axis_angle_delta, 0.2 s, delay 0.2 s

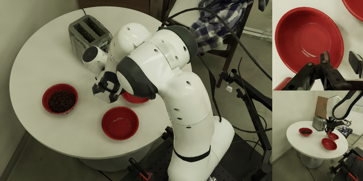R 480 -93 85, -11 -29 -95, 31 90 -32, 40. Camera -110 361 1295, 39 -35 -85, -68 -73 -1

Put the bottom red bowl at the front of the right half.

position: 0.1 0.0 -3.6; rotation: -0.62 0.03 -0.79 0.7; gripper: 3.6
